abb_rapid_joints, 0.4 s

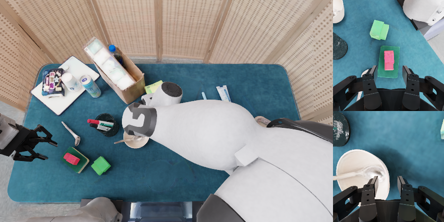R joints 36 17 3 -139 44 152 -75, 359 78 52, -17 30 -94, 46 -82 -34, 36. L joints 4 -11 41 -150 -2 116 116, 238 442 153, -21 -41 -88, -89 45 1, 46. Camera 151 -4 855, 36 0 -93, 4 -100 2
T_ROB_R: MoveAbsJ [36.1,17.2,2.8,-138.7,43.7,152.2,-75.2], vmax, fine, tool0;
T_ROB_R: g_MoveTo 35.9;
T_ROB_L: MoveAbsJ [4.2,-11.1,41.1,-150.4,-2.0,115.6,115.8], vmax, fine, tool0;
T_ROB_L: g_MoveTo 45.7;

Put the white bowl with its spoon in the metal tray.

T_ROB_R: g_MoveTo 0.0;
T_ROB_L: g_MoveTo 45.6;
